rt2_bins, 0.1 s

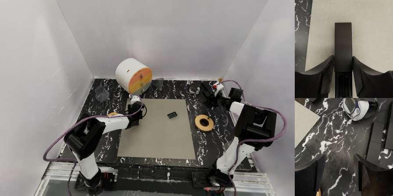R 466 -398 87, 77 43 -48, 51 -86 4, 56. L 395 107 49, 79 6 -61, 6 -100 -1, 34. Camera -81 8 817, 62 2 -78, -1 -100 -3

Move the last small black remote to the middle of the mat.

0 122 136 129 128 128 134 94 124 125 128 128 128 118 205
